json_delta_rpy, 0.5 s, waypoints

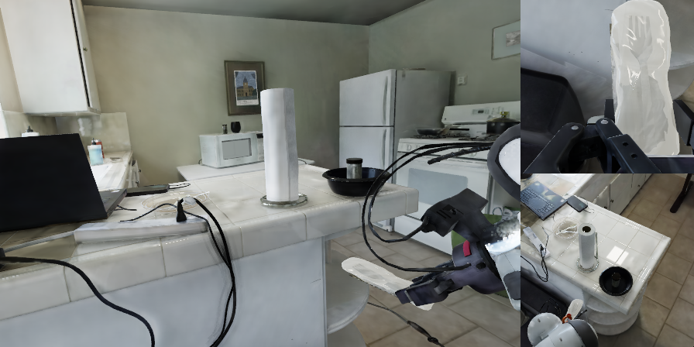R 352 184 219, 72 -18 -67, -24 -97 1, 53. Camera 243 692 539, 65 -73 -19, -75 -66 -7

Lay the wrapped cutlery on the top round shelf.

{"arm": {"position": {"x": 46.7, "y": -74.6, "z": -141.1}, "rotation": {"roll": -1.0, "pitch": -5.7, "yaw": -5.3}, "grip": 0.15}}
